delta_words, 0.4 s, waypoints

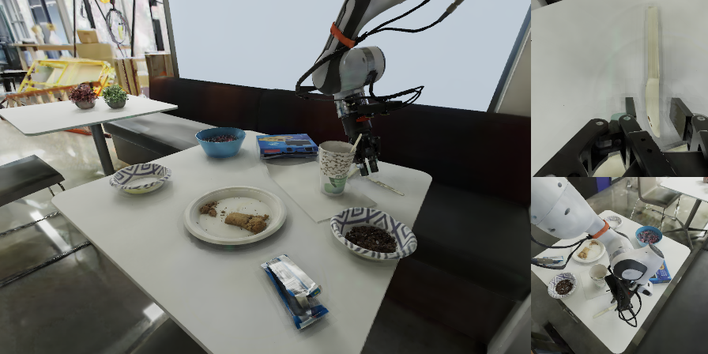R 303 322 682, 27 86 -43, -85 1 -52, 39. Camera 345, 0 45 89, 100 0 0

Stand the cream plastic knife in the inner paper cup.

R down 13 near 5 tipaway 0 open 1
